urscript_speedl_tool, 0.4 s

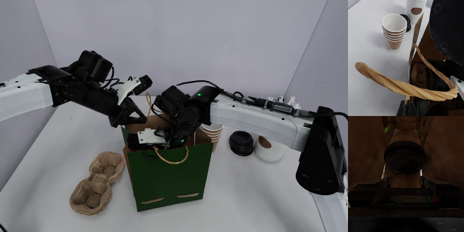R -40 512 380, -53 83 -16, 26 -2 -97, 47. L -77 415 460, 74 64 20, 37 -15 -92, 3. Camera 676, 2 66 75, 100 -3 0

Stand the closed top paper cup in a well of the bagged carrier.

speedl(in_tool([-0.008, 0.001, -0.131, 0.03, -0.01, 0.02]), a=5) # right
rq_move(128) # right
speedl(in_tool([-0.002, 0.014, -0.002, 0.07, -0.01, 0.05]), a=5) # left
rq_move(252) # left
